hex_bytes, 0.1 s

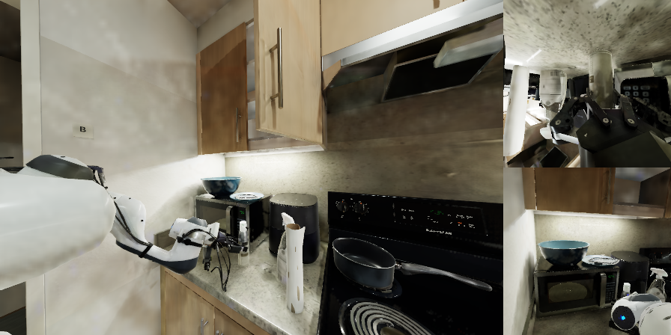R -46 393 701, 84 44 33, -37 0 93, 53. Camera 483, 0 0 100, 100 2 0

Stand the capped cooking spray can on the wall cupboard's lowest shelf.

7357F9795800800800D96
